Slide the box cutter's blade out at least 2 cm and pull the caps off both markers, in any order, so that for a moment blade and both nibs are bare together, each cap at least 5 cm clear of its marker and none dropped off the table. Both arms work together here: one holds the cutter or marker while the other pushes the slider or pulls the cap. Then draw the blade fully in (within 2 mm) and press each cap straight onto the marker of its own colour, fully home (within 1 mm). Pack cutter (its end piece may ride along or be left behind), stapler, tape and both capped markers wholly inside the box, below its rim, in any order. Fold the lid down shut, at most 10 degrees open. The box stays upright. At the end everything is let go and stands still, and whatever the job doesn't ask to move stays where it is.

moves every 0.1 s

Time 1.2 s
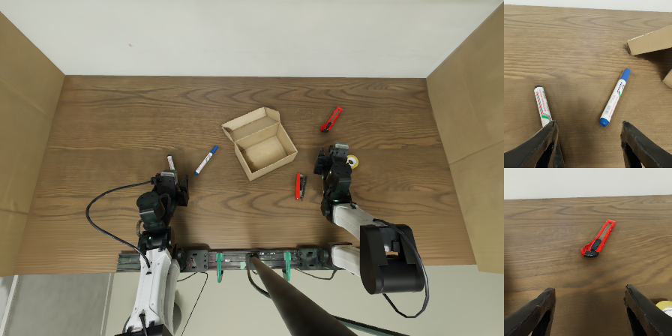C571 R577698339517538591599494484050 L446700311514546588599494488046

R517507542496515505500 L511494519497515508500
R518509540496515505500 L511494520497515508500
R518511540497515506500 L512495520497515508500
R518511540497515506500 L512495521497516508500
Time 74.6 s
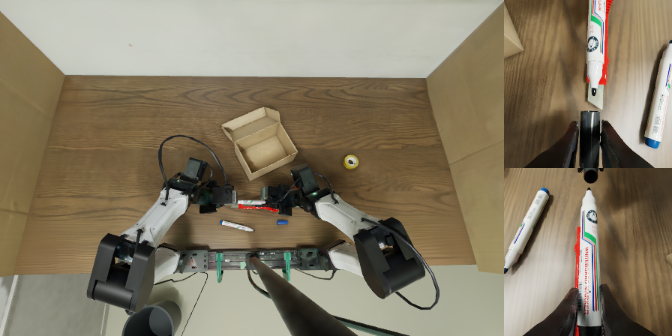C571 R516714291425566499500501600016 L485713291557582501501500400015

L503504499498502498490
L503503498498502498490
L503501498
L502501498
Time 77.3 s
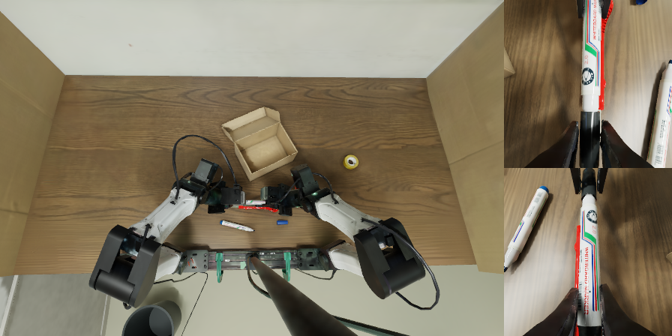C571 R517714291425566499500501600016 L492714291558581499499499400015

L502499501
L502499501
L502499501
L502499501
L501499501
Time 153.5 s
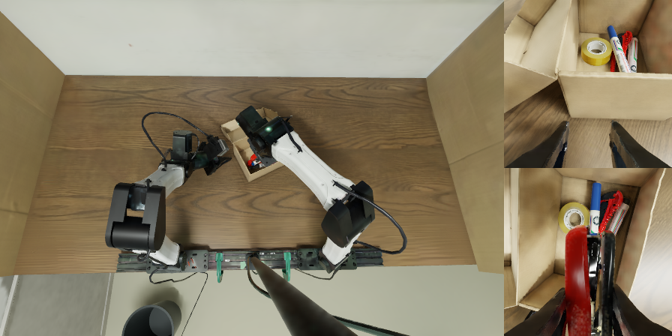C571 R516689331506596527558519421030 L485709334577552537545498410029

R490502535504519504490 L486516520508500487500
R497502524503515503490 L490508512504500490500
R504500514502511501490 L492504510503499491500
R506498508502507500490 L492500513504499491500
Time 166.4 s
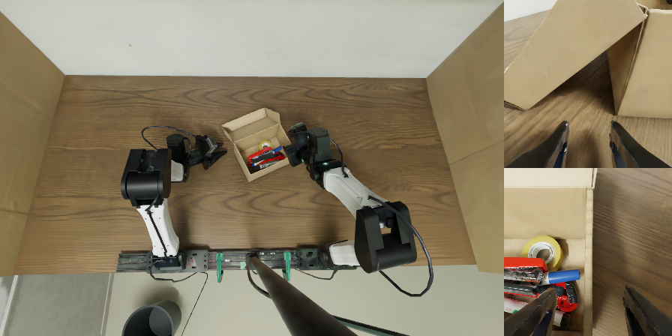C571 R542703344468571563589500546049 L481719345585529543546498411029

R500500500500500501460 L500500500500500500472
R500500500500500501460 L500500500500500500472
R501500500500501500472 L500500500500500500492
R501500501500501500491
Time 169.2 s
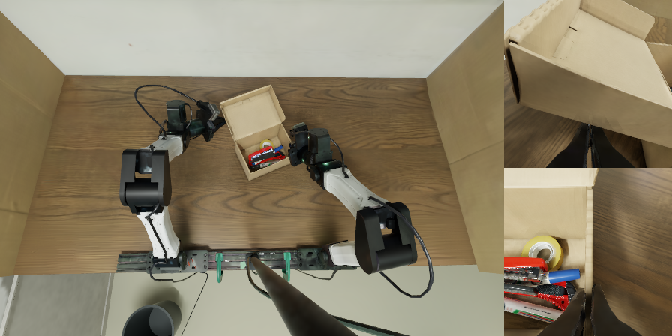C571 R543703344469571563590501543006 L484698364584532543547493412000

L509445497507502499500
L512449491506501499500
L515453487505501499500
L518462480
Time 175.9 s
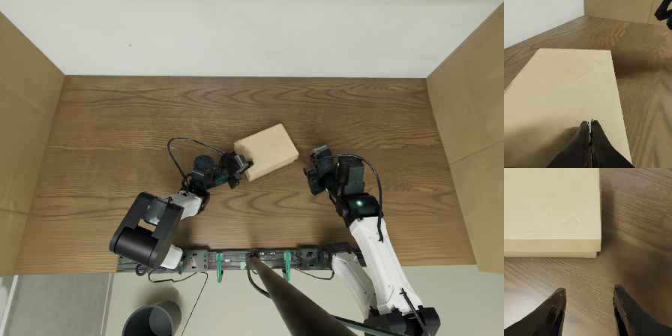C571 R553686316468571563589500545035 L508696322585527545546501411000

L500489500503499499500
L500491500
L500495500
L500495500
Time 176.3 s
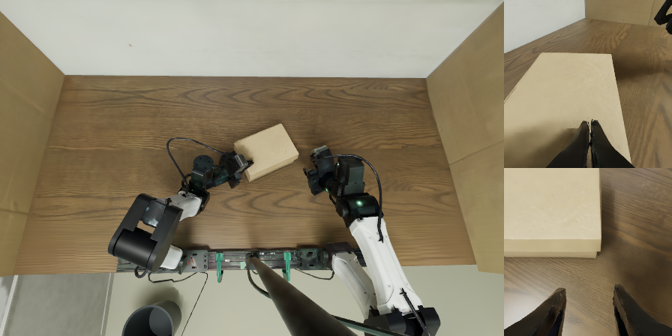C571 R553686316468571563589500545035 L508695322585526545546502411000

L500495500
L500495499
L500496499
hold
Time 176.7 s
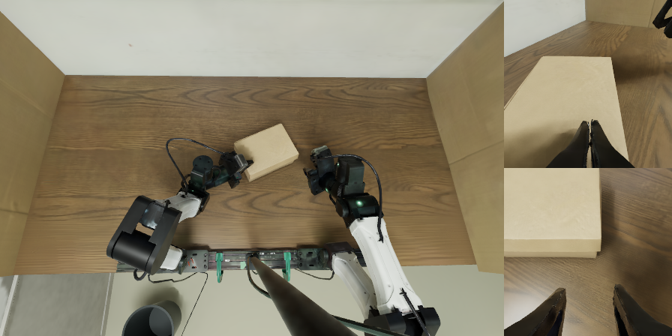C571 R553686316468571563589500545035 L508694322585525546547503412000

hold
hold
L487496494501500499540
L477491489502500499540
L473488486503501499533
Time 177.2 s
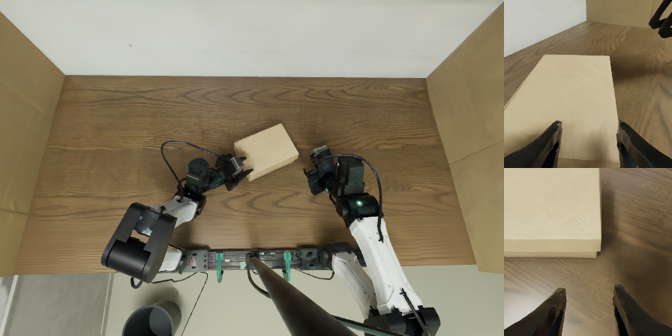C571 R553686316468571563589500545035 L504692319585524547548503412043

L481490492504502499511
L485494492504503499505
L486497491503503500500
L485495491503503500500
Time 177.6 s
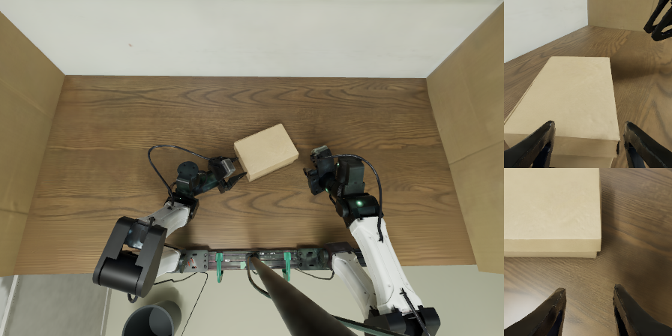C571 R553686316468571563589500545035 L499690317585522548548504412050

L487494493503503500500
L489496494503502500500
L490497494503502500500
L490498494502502500500
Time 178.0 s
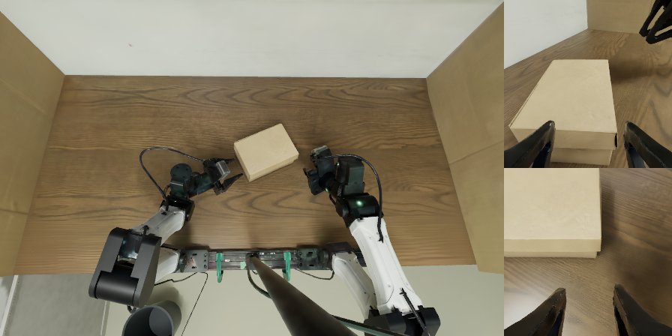C571 R553686316468571563589500545035 L496688315586520548548505412050

L490498495
L491498495
L493499496502502500500
L496500497502502500500
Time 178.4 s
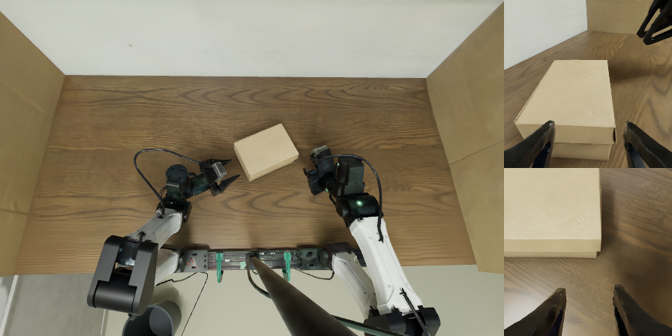C571 R553686316468571563589500545035 L493687314586520547547505412050

L497502499
L497500500
L497500500
L497501501
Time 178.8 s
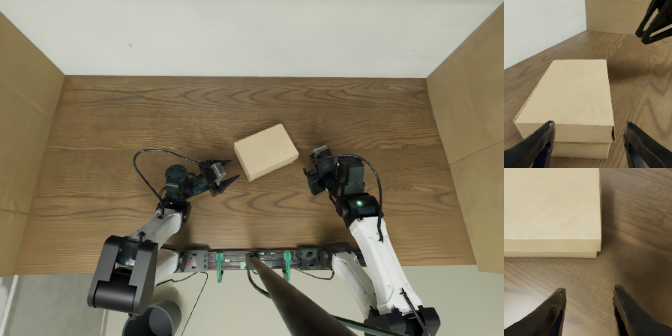C571 R553686316468571563589500545035 L493687314586519547547506412050

L498501500
hold
L499503500
L500502500
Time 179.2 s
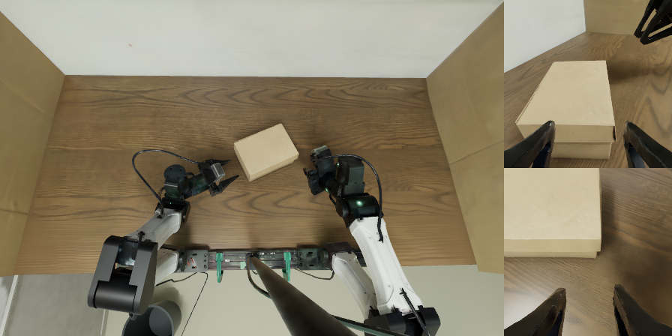C571 R553686316468571563589500545035 L493686314587519546546507411050

L500502500
hold
hold
hold
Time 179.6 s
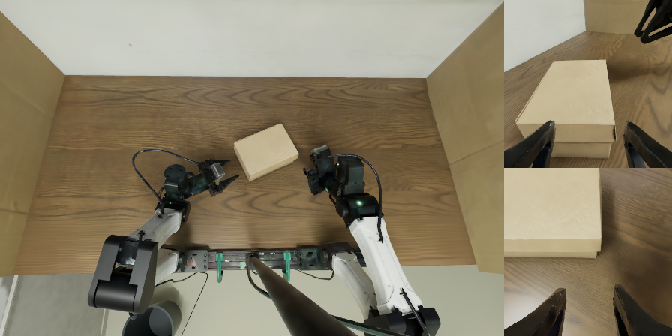C571 R553686316468571563589500545035 L493687314587519546546507411050

hold
hold
hold
hold
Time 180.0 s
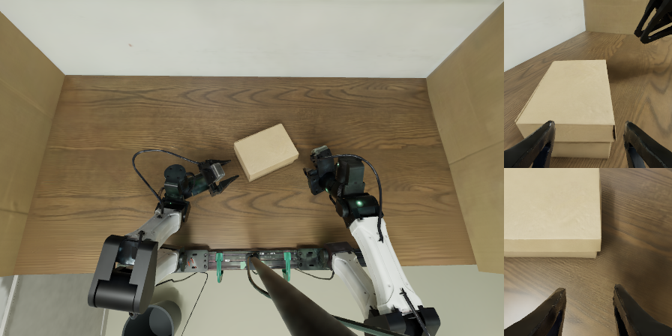C571 R553686316468571563589500545035 L493687314587519546546507411050

hold
hold
hold
hold
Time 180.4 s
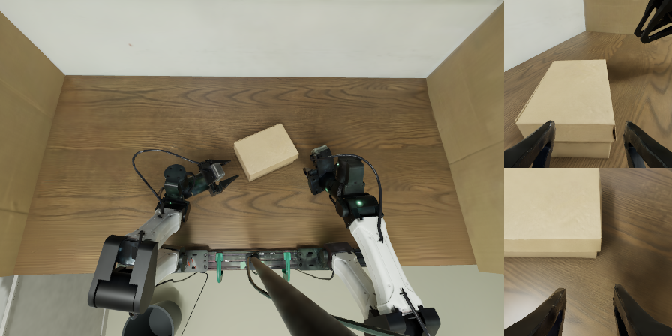C571 R553686316468571563589500545035 L493687314587519546546507411050

done
